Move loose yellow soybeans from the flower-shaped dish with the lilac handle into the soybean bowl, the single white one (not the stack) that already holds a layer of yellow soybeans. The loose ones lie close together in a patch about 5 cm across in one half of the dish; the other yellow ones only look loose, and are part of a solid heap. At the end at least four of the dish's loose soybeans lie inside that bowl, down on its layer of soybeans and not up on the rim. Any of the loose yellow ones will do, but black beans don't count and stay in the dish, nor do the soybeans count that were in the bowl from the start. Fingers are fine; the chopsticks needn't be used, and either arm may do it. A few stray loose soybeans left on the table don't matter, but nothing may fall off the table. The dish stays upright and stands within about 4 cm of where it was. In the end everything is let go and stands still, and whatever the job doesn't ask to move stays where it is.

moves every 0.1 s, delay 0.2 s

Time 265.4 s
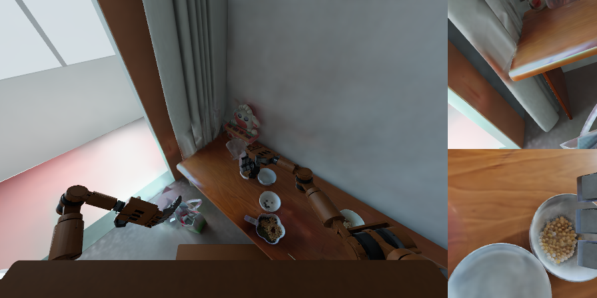C548 R540687373490582444478443421079e603633271 L402693337468526591594501533121e390641244 E500547

R503486499500499496500
R501492500
R501498501
hold
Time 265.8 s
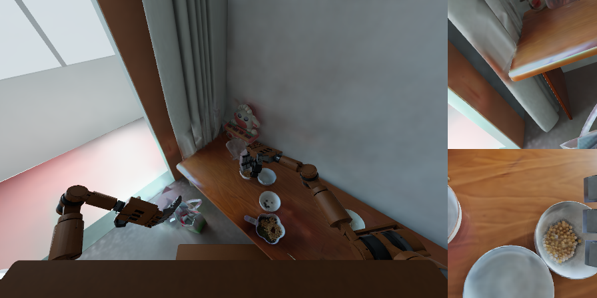C548 R541681372492582444477444421081e607633270 L402693338468526591594501533121e390641244 E500547

hold
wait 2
R504498495501500499512
R507496491502500499512
R508496490502500499500
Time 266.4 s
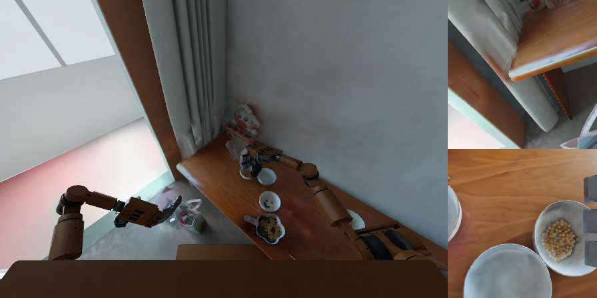C548 R542681371493583444476444420089e608634269 L402693337468526591594501533121e390641244 E500547

R508495489502500499500
R509495489502500498500
R507496491
R507497491502500498512
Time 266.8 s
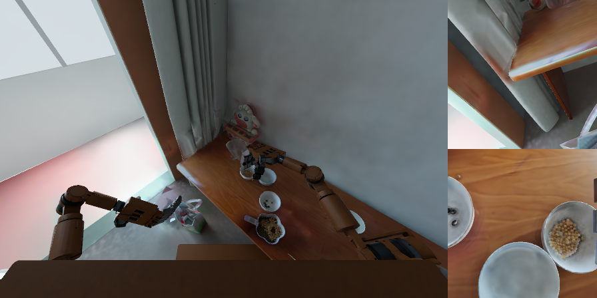C548 R544679366495585447476447419092e612635264 L402693338468526591594501533121e390641244 E500547

R508496490502500498512
R508495490502500499500
R508496491
R506497491501501499500
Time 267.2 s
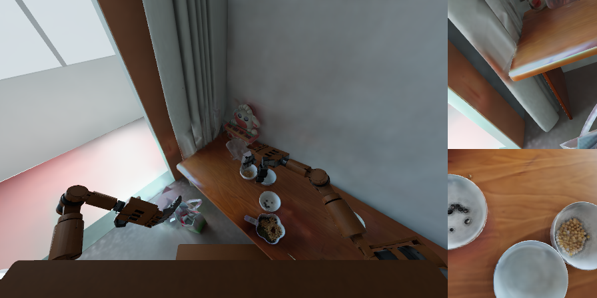C548 R548677362497586449475450417102e615637260 L402693338468526591594501533121e390641244 E500547

R506496492502501499500
R506498494
R505498494501500499512
R504497494501500499512
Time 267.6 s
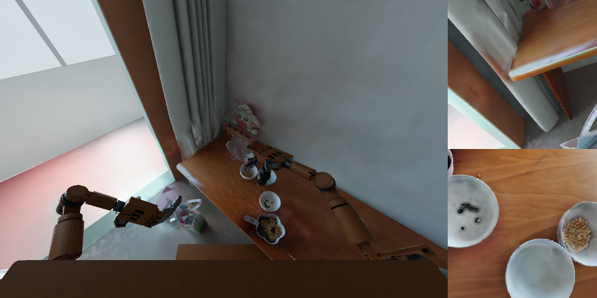C548 R550676359497587451474452416103e617637256 L402693338468526591594501533121e390641244 E500547

R504497495
R503498496
R503498496501500499500
R503498496
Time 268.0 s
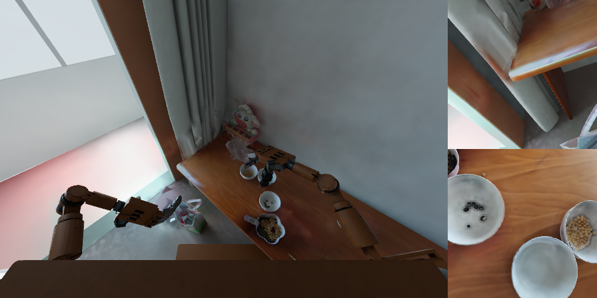C548 R551675357498588452473453416114e619638253 L402693338468526591594501533121e390641244 E500547

R503499496
R503499497
R502499497501500499500
R502499497
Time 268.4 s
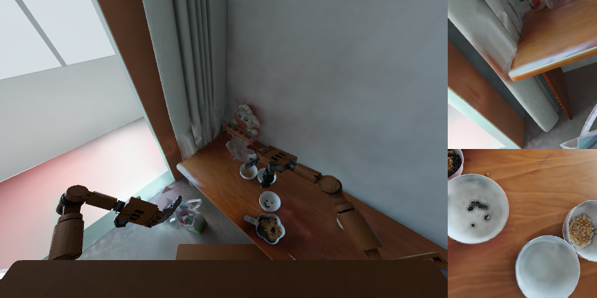C548 R552674355499588453473454415114e620638252 L402693337468526591594501533121e390641244 E500547

R502499498
R502498498
R502499498
R502499498
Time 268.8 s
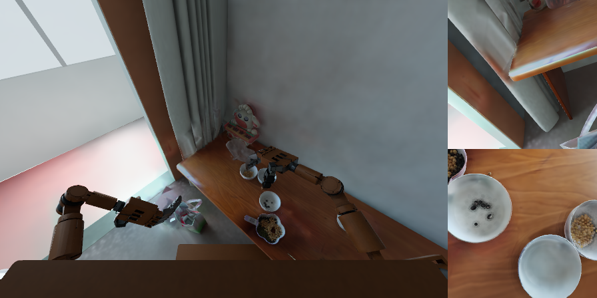C548 R553673354499589453472455415114e621638250 L402693337468526591594501533121e390641244 E500547

R501499498
R501499498501500499500
R502499498
R502499498
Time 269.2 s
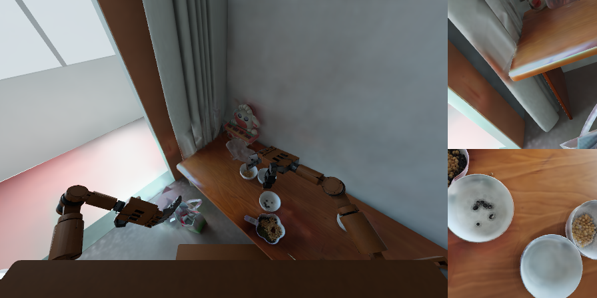C548 R554673353500589454472456415114e622638250 L402693337468526591594501533121e390641244 E500547

R502499498
R501499498
hold
hold
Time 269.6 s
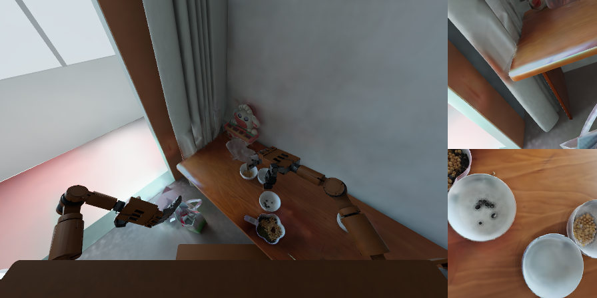C548 R554672353500589454472456415114e622638249 L402693337468526591594501533121e390641244 E500547

hold
hold
hold
hold
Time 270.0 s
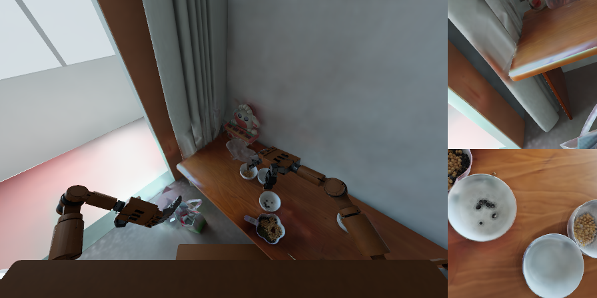C548 R554672353500589454472456415114e622638249 L402693337468526591594501533121e390641244 E500547

hold
hold
hold
hold
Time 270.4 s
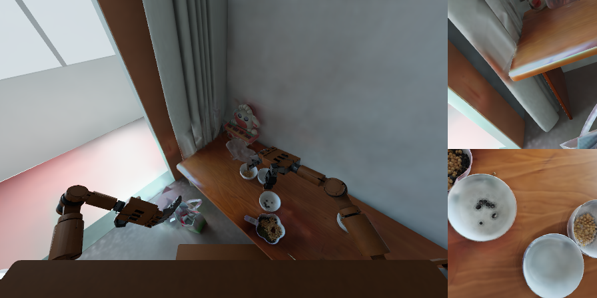C548 R554672353500589454472456415114e622638249 L402693337468526591594501533121e390641244 E500547

hold
hold
hold
hold
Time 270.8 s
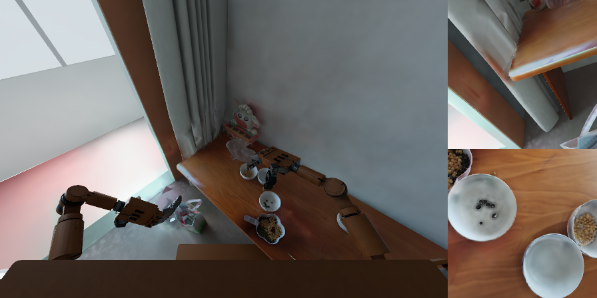C548 R554672353500589454472456415114e622638249 L402693337468526591594501533121e390641244 E500547

done
